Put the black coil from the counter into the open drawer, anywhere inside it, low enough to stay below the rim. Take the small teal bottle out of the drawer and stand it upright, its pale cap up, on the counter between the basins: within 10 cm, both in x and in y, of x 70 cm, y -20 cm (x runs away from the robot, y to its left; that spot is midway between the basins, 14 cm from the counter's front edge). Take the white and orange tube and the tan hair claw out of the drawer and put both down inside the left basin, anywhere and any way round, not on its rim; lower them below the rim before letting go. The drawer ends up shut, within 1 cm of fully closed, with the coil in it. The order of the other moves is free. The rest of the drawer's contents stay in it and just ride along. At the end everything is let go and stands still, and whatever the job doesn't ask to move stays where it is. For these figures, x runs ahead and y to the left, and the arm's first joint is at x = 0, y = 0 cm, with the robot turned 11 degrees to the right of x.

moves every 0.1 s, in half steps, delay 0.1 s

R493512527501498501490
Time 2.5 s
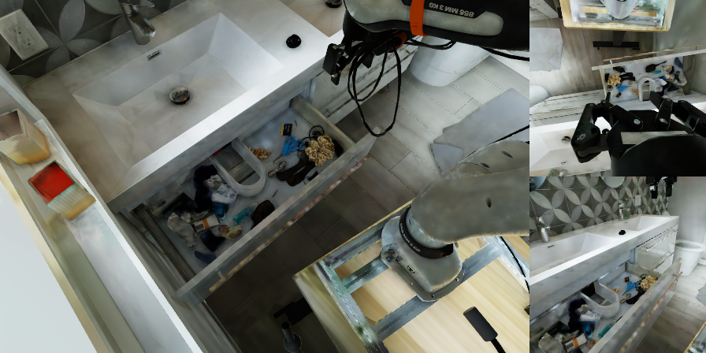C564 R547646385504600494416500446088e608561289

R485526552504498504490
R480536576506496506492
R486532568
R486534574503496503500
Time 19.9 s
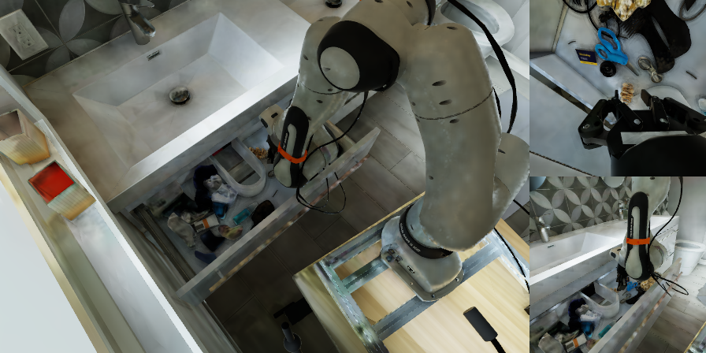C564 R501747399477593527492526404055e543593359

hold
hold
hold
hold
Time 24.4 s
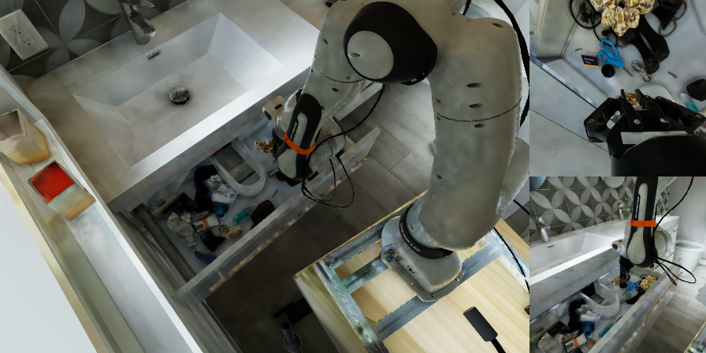C564 R506737395480595523493522403030e550581353

hold
R497504500
R497506500
R496506501
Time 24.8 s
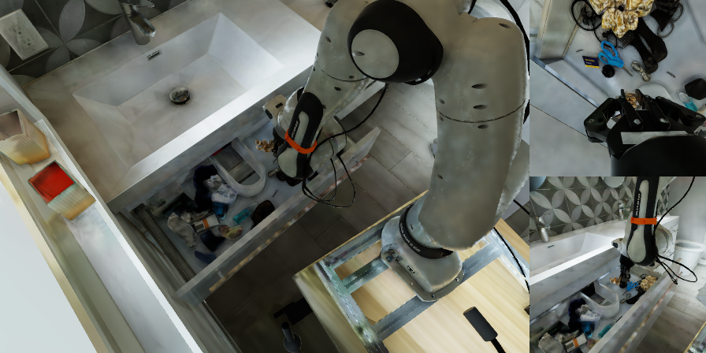C564 R507736395481595523493522403030e551580352

R497506503
R497506503
R499506504
R499506504
R499506504
R497458503496500496490
R496412501489502492490
R493366501483502486490
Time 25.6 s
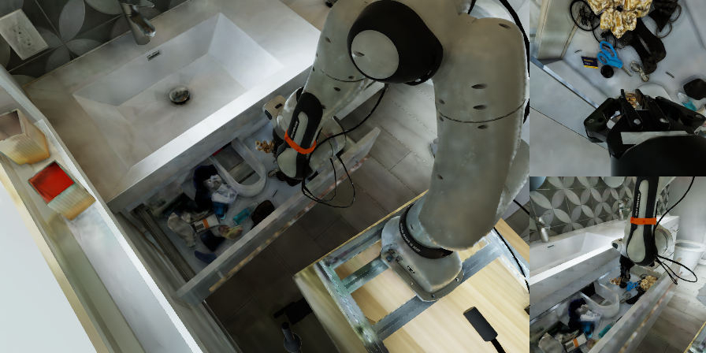C564 R507736395481596522493521403030e550580352

R493328501482502485490
R497358497487500490490
R501358490487500490490
R508364489484500487490
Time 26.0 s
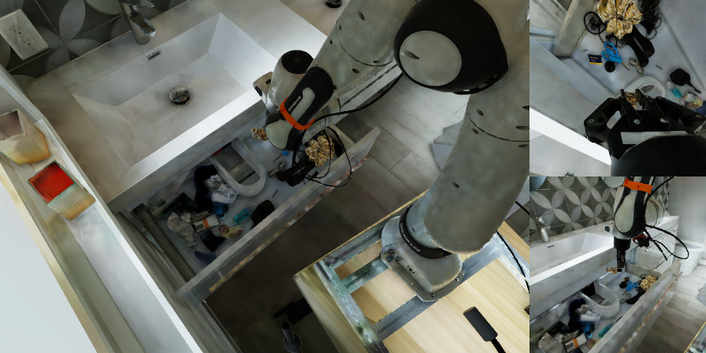C564 R504719396489598514493513401030e560568339

R508356494483502483490
R503342503483502483490
R485344524487500484490
R470352541489500486490
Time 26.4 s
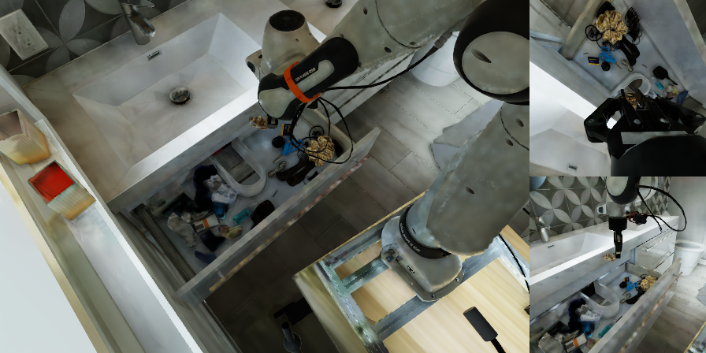C564 R503697393496600503492502400030e573560329

R455394560494500489490
R445434572500500492490
R439468581503500494490
R456494567503500494490
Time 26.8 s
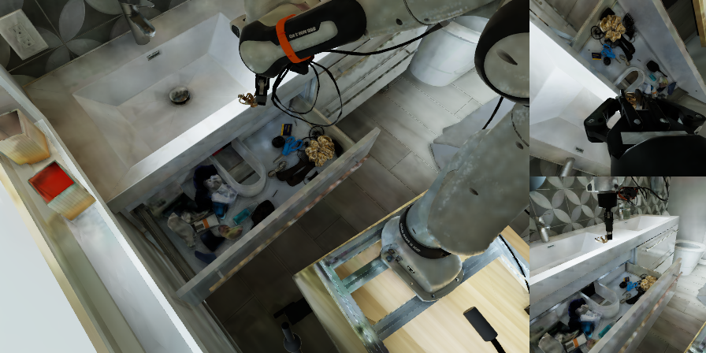C564 R496679399498600498492498400030e575559327

R452510571503500494490
R446514574504500496490
R435512582506500497490
R451510569
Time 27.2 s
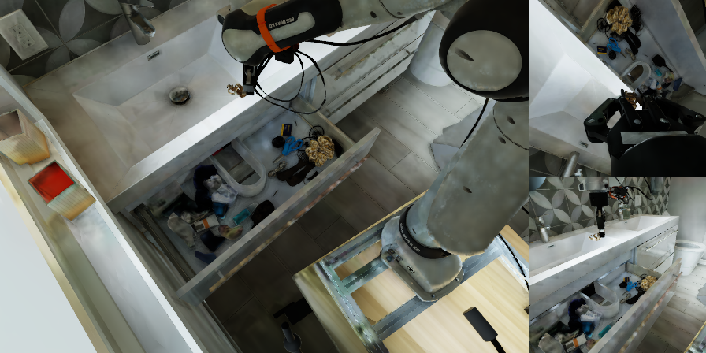C564 R488679406498600500493500400030e569562332

R446512571504500499490
R444514574504502501490
R434514581
R449512568504502501490
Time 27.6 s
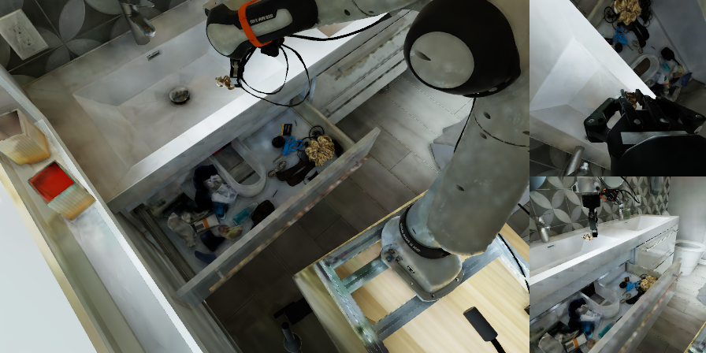C564 R480680414497600502493502400030e562566337

R449526571
R449538571504500501490
R441548577
R455540565503500503490
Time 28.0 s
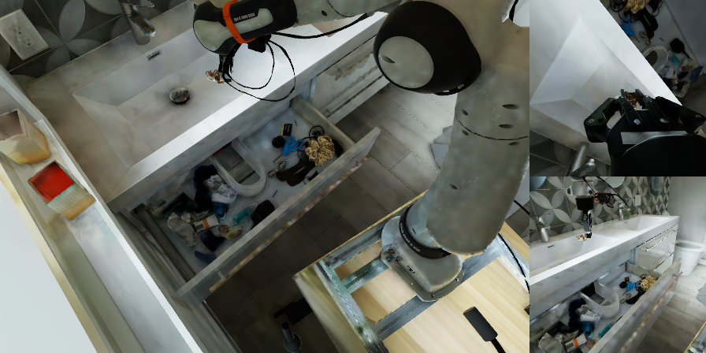C564 R472682421496600504492504400030e555571342

R458556562504500504490
R462568558504498504490
R461582560506498506490
R468566550506498506490
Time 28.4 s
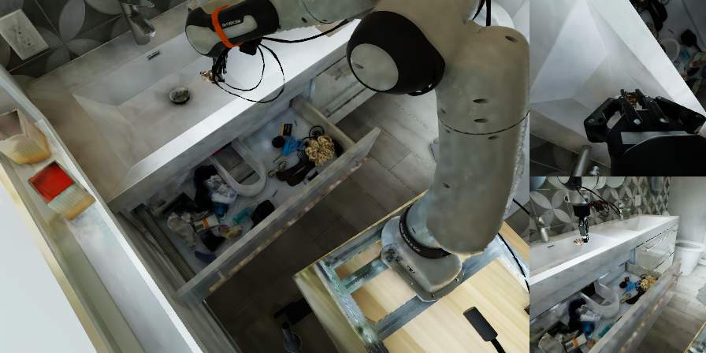C564 R467690426496600505491505401030e549578346

R472572545506498506490
R476578541504496504490
R476588541506496506490
R482570538503496506490
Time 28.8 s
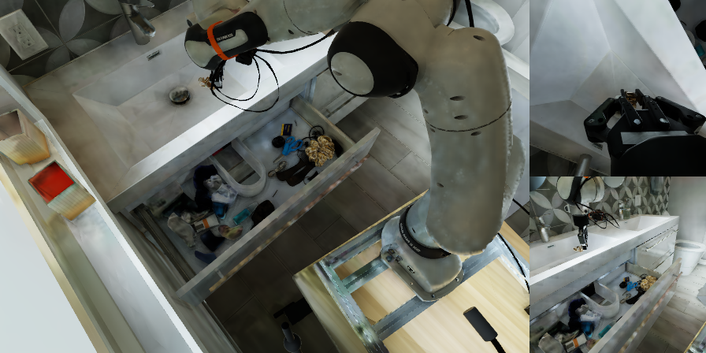C564 R464701429495600507491506401030e544584350

R482576538503496506490
R480580540503496506490
R480580540504496507490
R482572535503496506490
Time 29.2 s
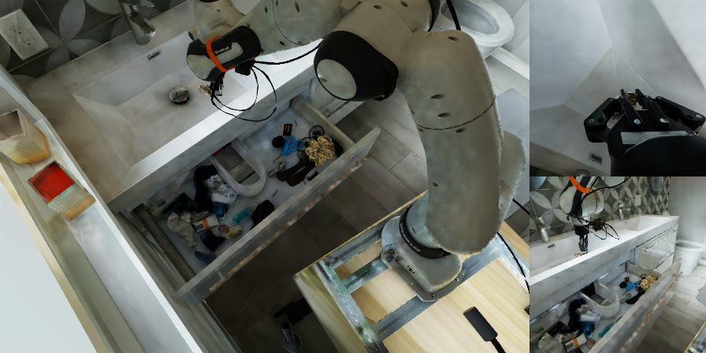C564 R462712432495600508491507401030e540590353

R485560533503496506490
R487540530503496506490
R489522525503496506490
R492512523503496506530
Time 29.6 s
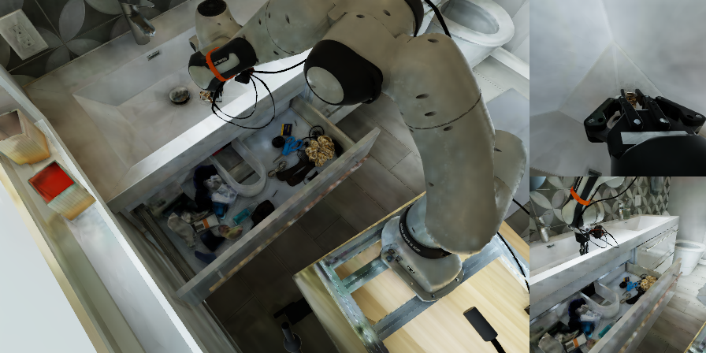C564 R461720433494600508491508401030e538596356

R493506521501496504530
R494504520501496504530
R496506521501496504523
R497506520501496504514
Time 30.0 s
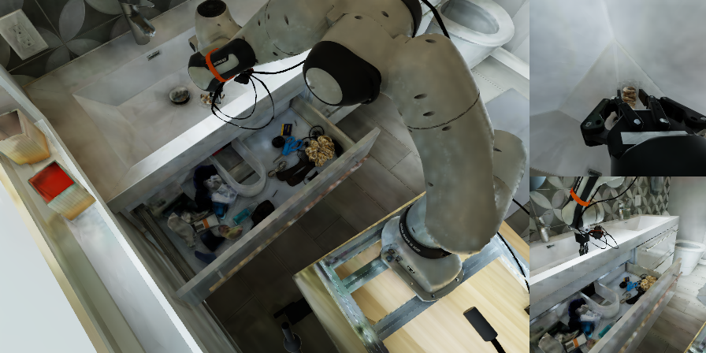C564 R460720434494599508491508401050e538596356

R497508517503498503506
R499506513
R497504506e504504510
Re506502508
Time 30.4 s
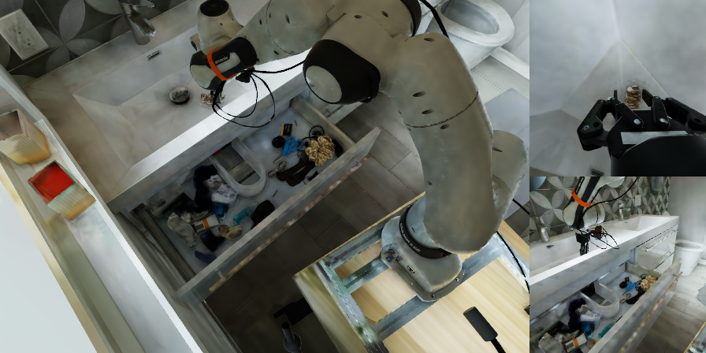C564 R460721436492599509491508401060e538597358

hold
R503496503
R504498501
hold
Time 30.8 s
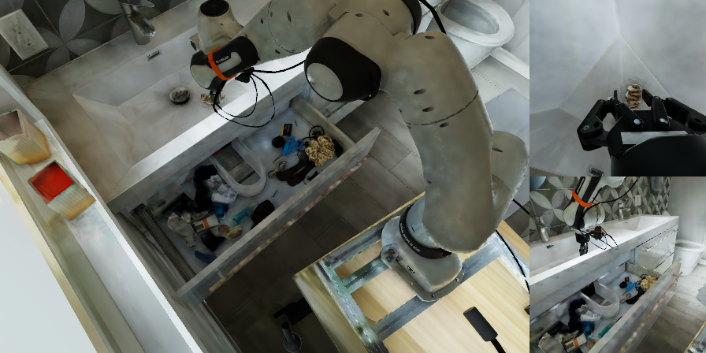C564 R460721436492599509493508401060e539598358

R510452487499500499500
R518406476
R527368453497494497500
R542346426494488494500
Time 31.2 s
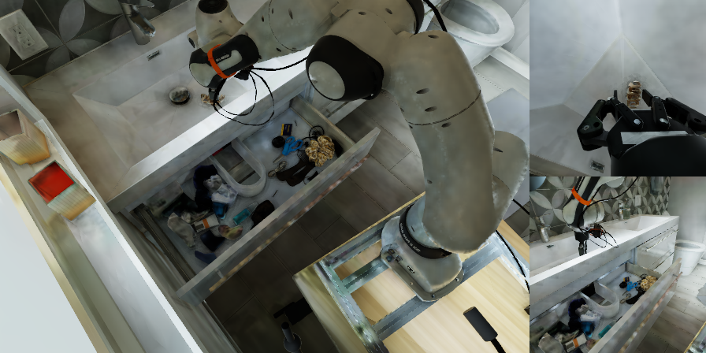C564 R459716437491599510493510401060e540595357

R545382426493490493500
R552388414494486492500
R556394404493480490500
R551424418494484492500
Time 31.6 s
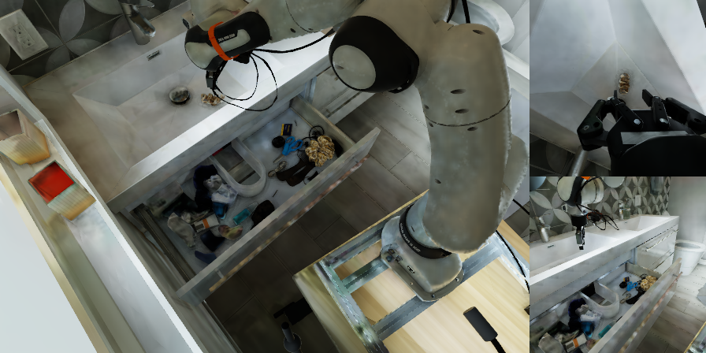C564 R460697430492599509498509400060e546583352

R542450438496488493500
R538478456496492493500
R534496469494494494500
R528502474496496496500
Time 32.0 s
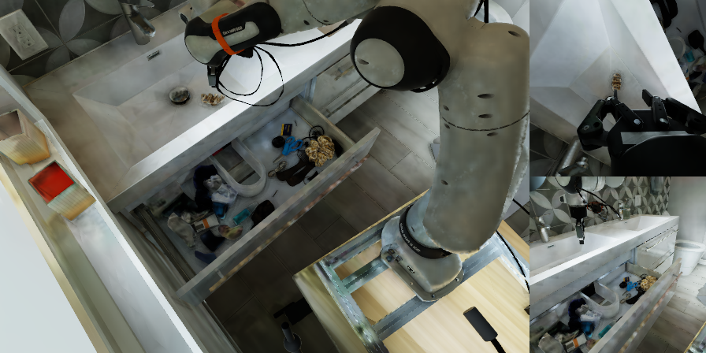C564 R463689424493599509502509400060e550577347

R524500479496496496500
R520496483
R513492487
R507492493
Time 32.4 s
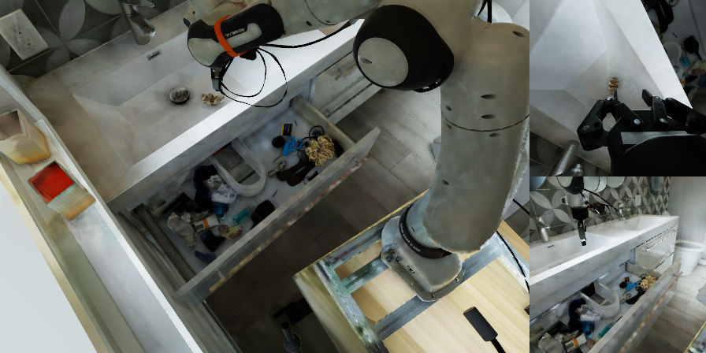C564 R465690422495600507504507400060e551576346

R503494497
hold
hold
R496504501
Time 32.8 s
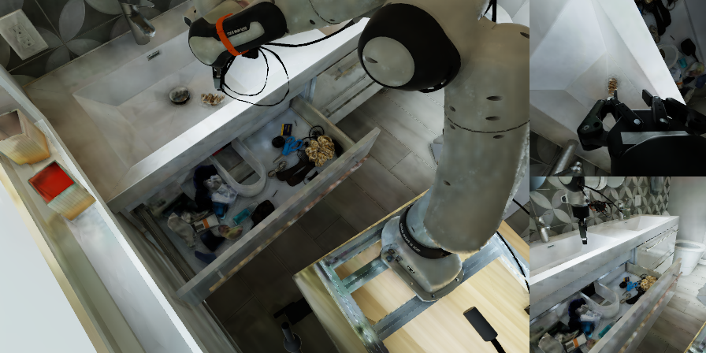C564 R467689421495600507505507400060e552575345

R494504500
R496504501
R496504501
R497504503
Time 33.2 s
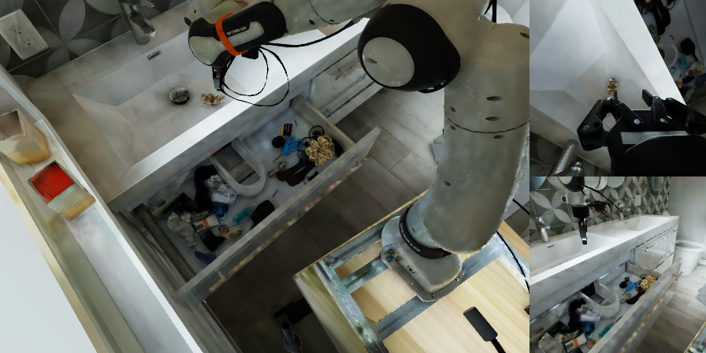C564 R466689421495600506504507400060e552575345

R497504503
R497504503
R493502473500496500482
R489502443503490500482
R484500417503488500485
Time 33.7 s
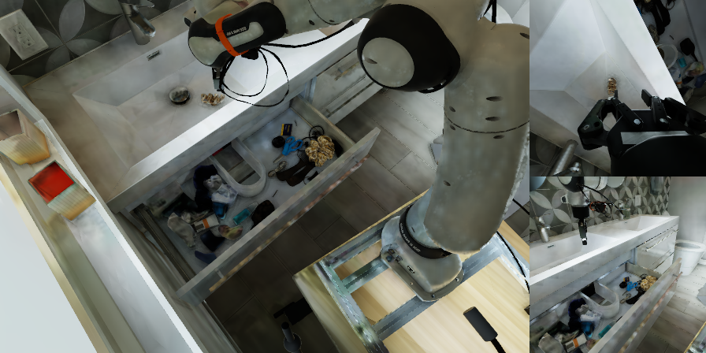C564 R466690420495600506505506400053e552575344

R490494428504490501494
R493488425506490503500
R498486422507490501500
R497486412508488503500
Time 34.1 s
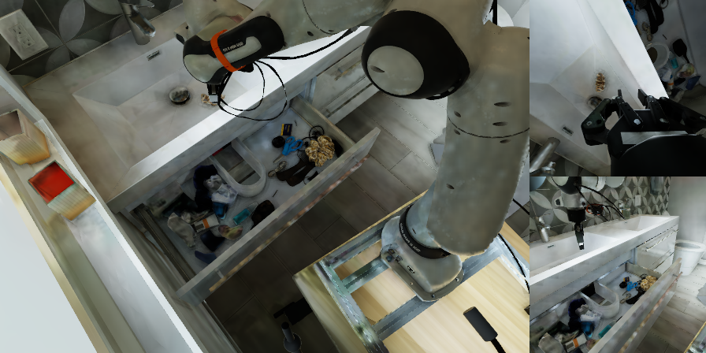C564 R463691408495600505512506401042e552573341

R500486429507490501500
R500486426510492501500
R500486424510492501500
R497486412510490501500
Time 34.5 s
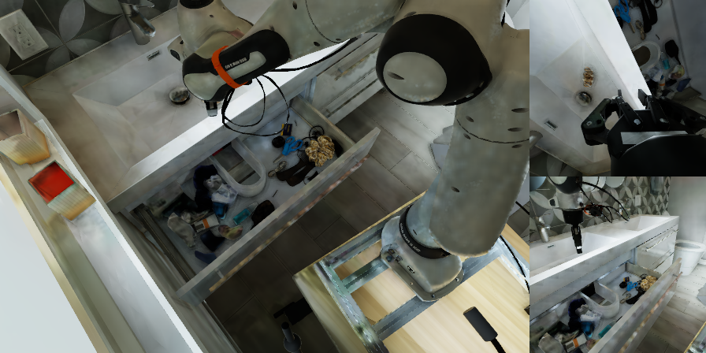C564 R462690397495600506518506402042e554570336

R498486431508492503500
R498486428508492503500
R497486426508492503500
R495486417510490501500
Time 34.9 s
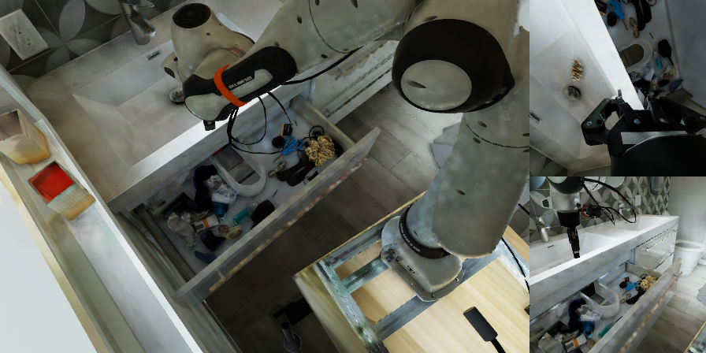C564 R460690385495600506524507403042e555568332

R497486432510492501500
R496488428508492503500
R496492425510490504500
R493494417510490504500
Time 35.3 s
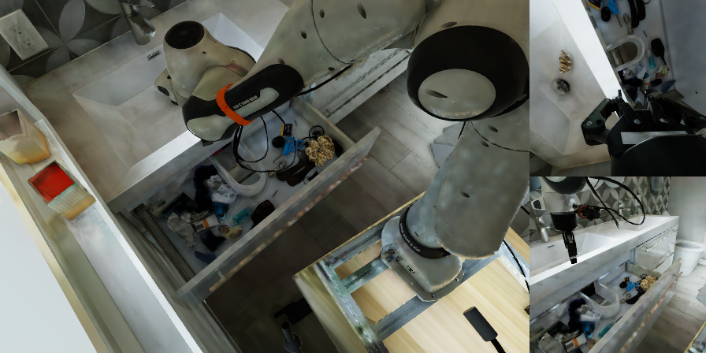C564 R459690373495600507530509405042e557566328

R496494434510492504500
R494502432508492503500
R494512432508490503500
R491522424510488504500
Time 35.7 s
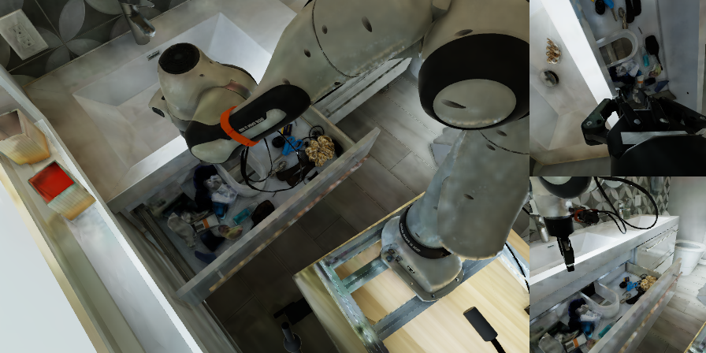C564 R457691362495599509535510407042e557565325

R493516442509492506500
R491530443507492504500
R490544448507492504500
R487560445507490504500
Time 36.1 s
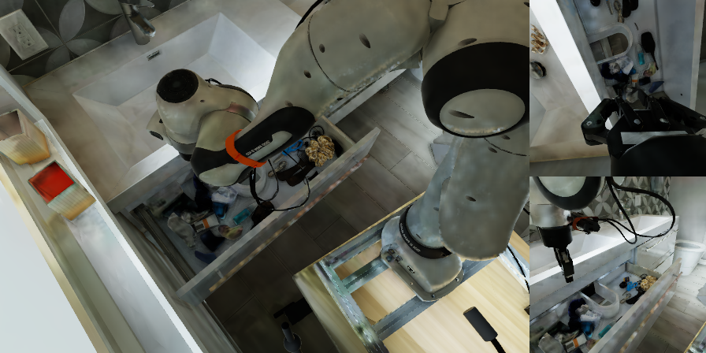C564 R457695352494599510541512410042e556565323

R486550455507492504500
R484560459506492503500
R484568465506492506500
R482580465506492506500
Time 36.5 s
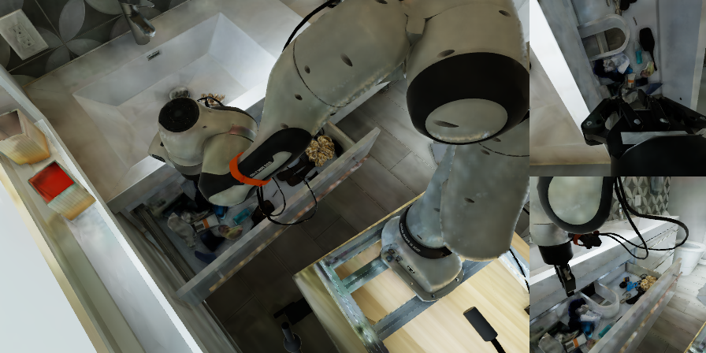C564 R457704345494599512546513412042e552568323

R486564472504494504500
R484568473504494504500
R482572476504494504500
R479580473506494506500
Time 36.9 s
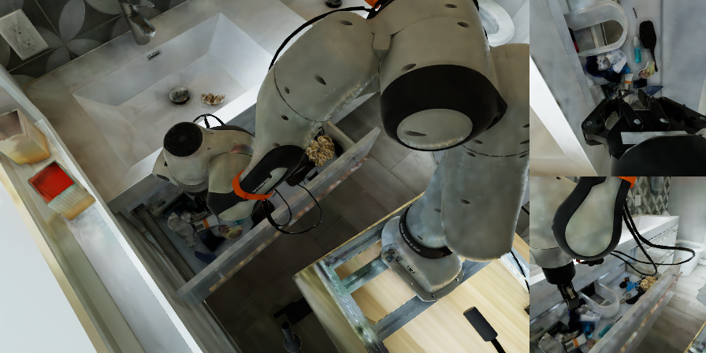C564 R457715341494599512550514414042e546572323

R479564479504496504500
R476570479503496506500
R472576483503496506500
R470582485504496507500
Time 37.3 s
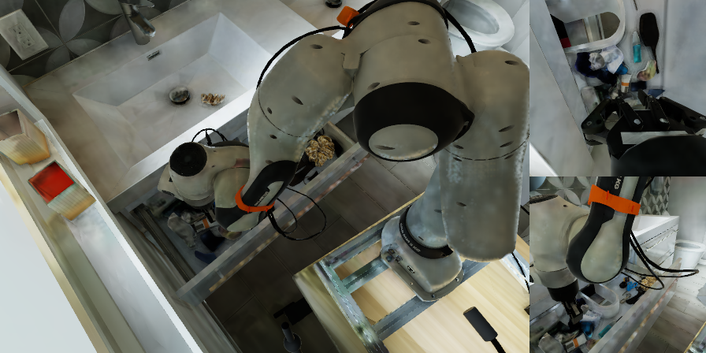C564 R457725337494599513552514416042e539577323

R472570486503496506500
R472566486503498506500
R470556490503498506500
R472548494503500506500
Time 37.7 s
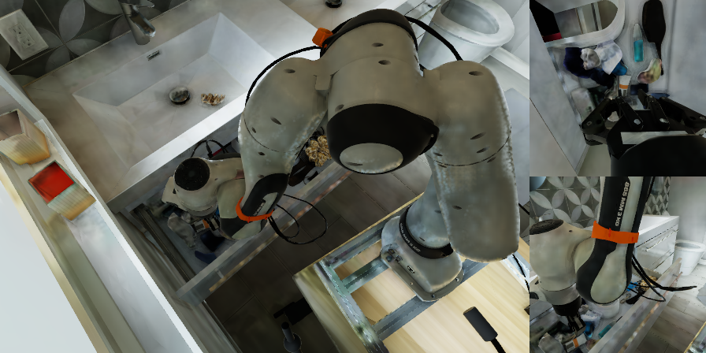C564 R457736336493599514554515417042e533583322

R473542493503500506500
R476536493501500507500
R476530493501500507500e479530507
R477526492
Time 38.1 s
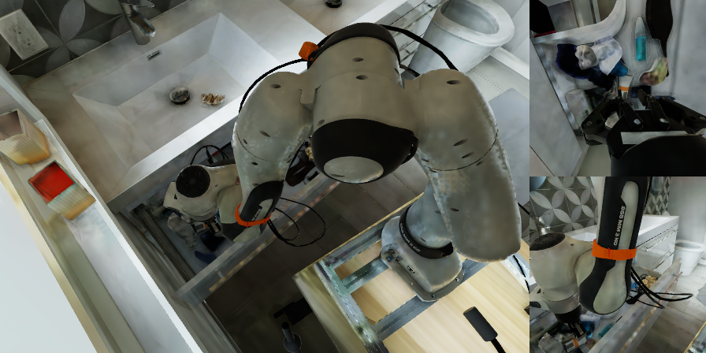C564 R456742335493599514554516418042e529588321

R477524494
R477522494
R479522496
R480518494
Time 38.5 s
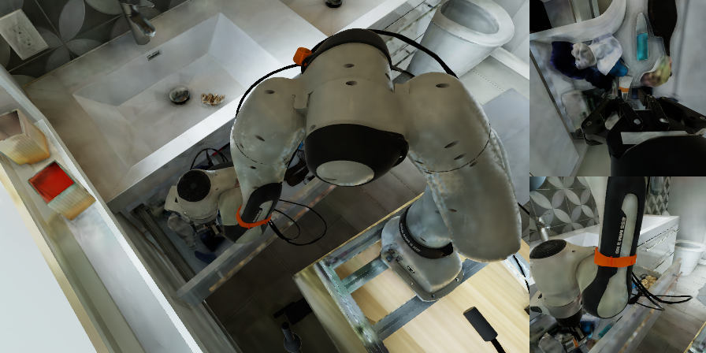C564 R456745335493599515554516418042e527590321

R480512494
R480508494
R480504492
R482502493
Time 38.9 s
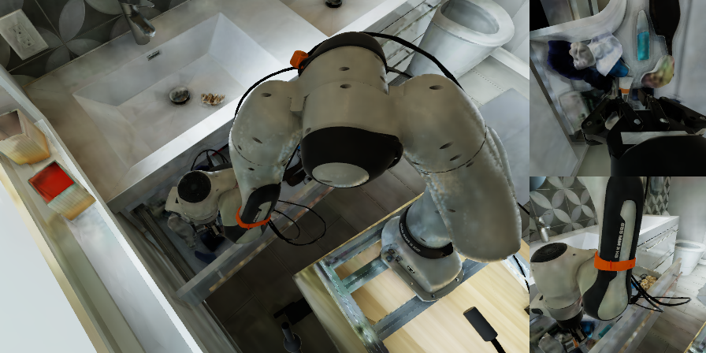C564 R455747335493599515554516418042e526592322

R482502493
R486502494
R490502496
R494502497
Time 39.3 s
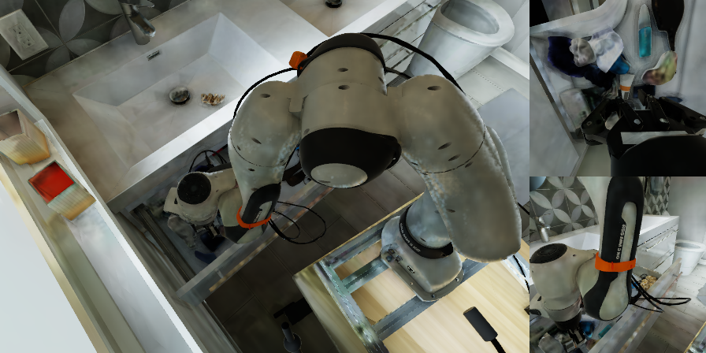C564 R453747335491598515554518418042e526592322

hold
hold
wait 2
R499516501499514499500
R494532506499530499500
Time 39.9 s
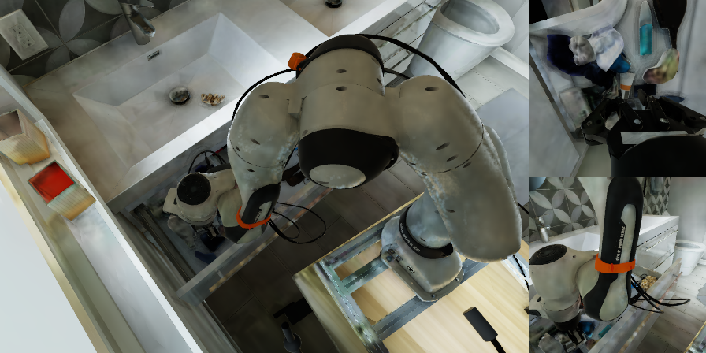C564 R453747335490598515553518417042e525593322

R493548507499528499500
R494560509500522497500
R496564507501514499500
R494562506501508499500
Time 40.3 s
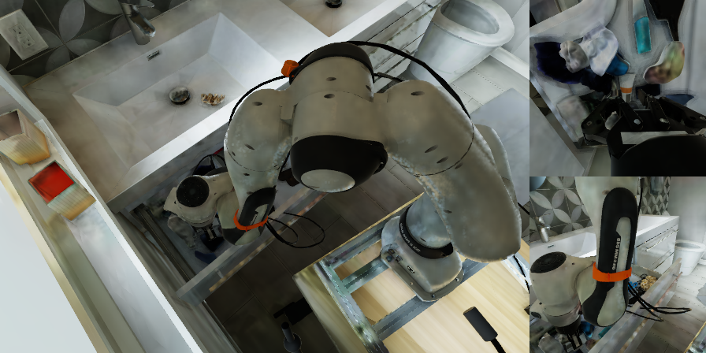C564 R452753335492599515544517412042e523597322

R493546504
R492530503
R492514503
R494506503
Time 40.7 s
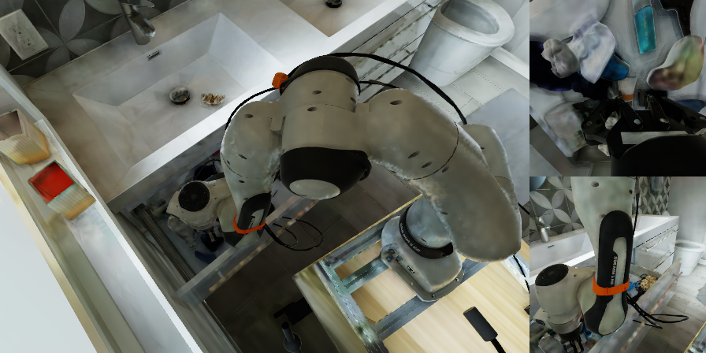C564 R452760335493599515542516411042e520603322

R496502501503504500460
R499502501503504500460
R500502503503502500460
R500502503501502499470
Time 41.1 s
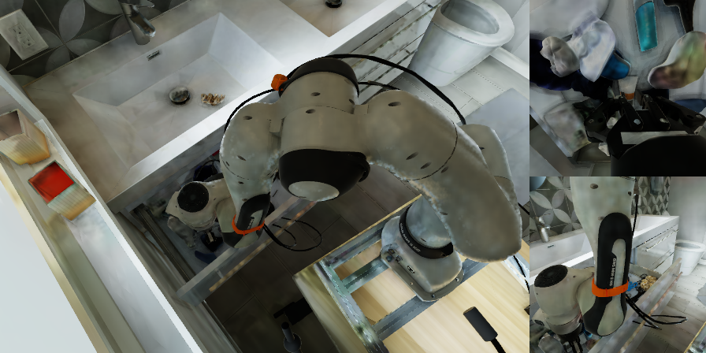C564 R452760335493599515542517411026e519603322

R501502501501502499478
R501502501501500499487
R501502501501498499488
R501502501500498500488
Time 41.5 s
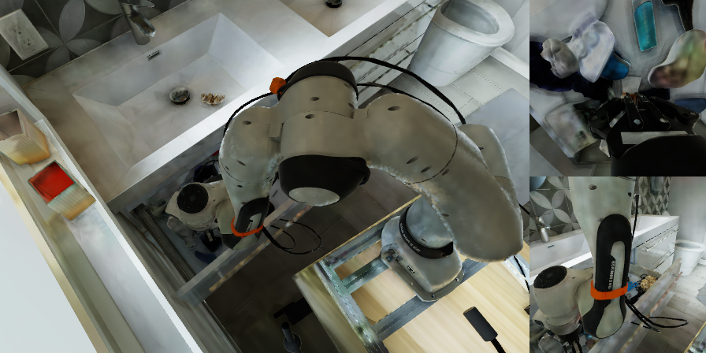C564 R452760335493598516540517410012e519604320

R501502501499498499488
hold
hold
hold
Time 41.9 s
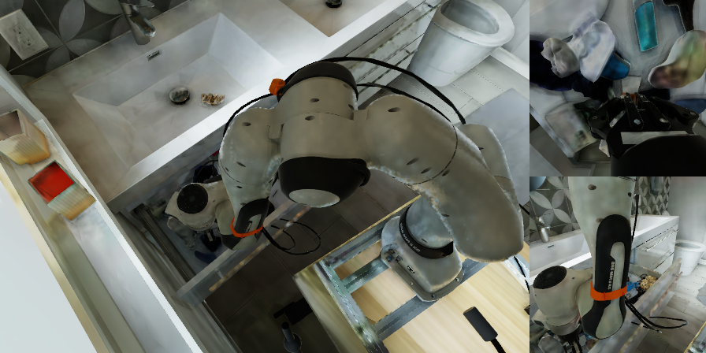C564 R452760336493598516541518410012e519604320

hold
R504462499
R507422499
R510384501
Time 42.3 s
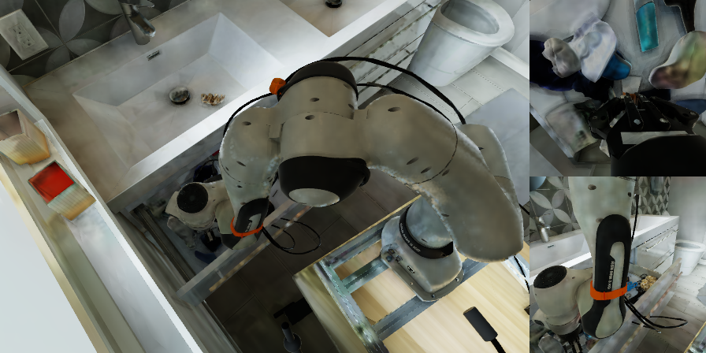C564 R451760336493598516541518410012e520603320

R517352506
R528336511
R538332515
R541374507
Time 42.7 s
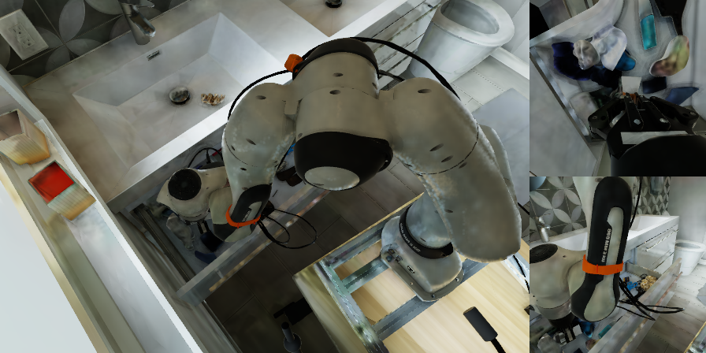C564 R449744339492598516541518410012e525593322

R541416498
R538454490
R534476486
R527484487
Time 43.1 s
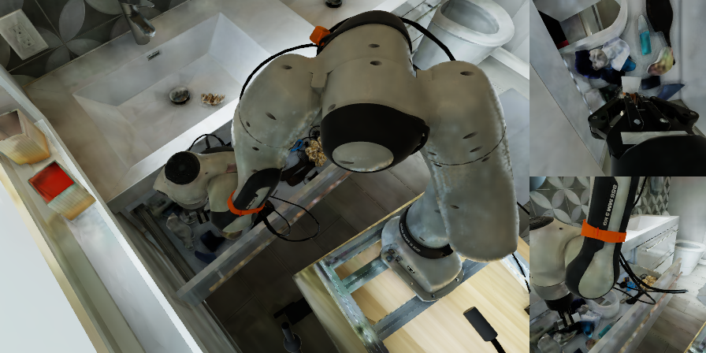C564 R451733341492598516541518410012e532584323

R521482490
R516480493
R511480497
R507486499
